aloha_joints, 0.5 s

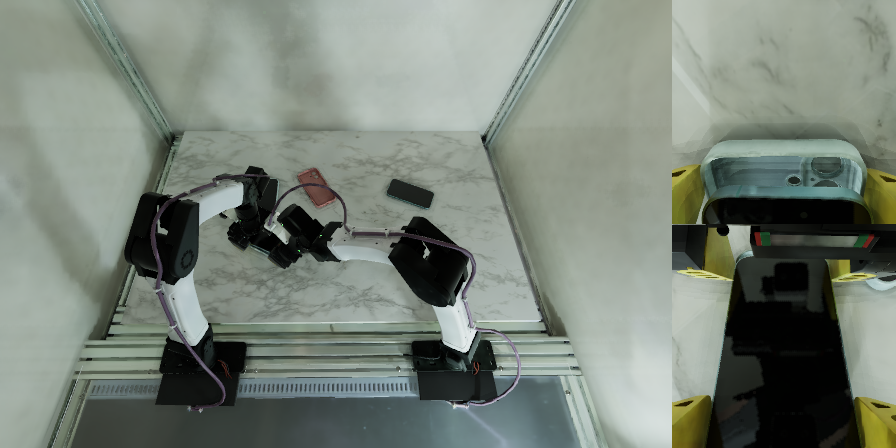R joints 57 118 76 -6 -3 -3, 288 132 51, 33 57 -75, 87 -50 0, 72. L joints -14 112 72 -49 -6 -74, 340 228 13, 4 9 -99, 86 -51 -2, 76. Camera -110 -8 851, 50 -1 -87, -1 -100 1
[-0.252, 1.949, 1.254, -0.856, -0.110, -1.297, 0.81, 0.991, 2.064, 1.323, -0.111, -0.045, -0.059, 0.77]

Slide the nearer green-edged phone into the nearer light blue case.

[-0.252, 1.986, 1.227, -0.859, -0.092, -1.294, 0.70, 0.997, 2.067, 1.326, -0.136, -0.029, -0.039, 0.61]
